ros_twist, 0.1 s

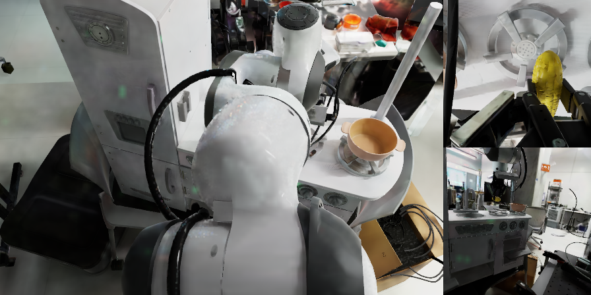R 765 -160 378, 24 -18 -95, 32 94 -10, 32. Camera 156 39 1047, 60 -1 -80, -2 -100 0

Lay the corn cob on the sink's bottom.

twist: {linear: {x: 0.076, y: 0.225, z: -0.078}, angular: {x: 0.15, y: -0.10, z: 0.59}}
gripper: {position: 0.000}
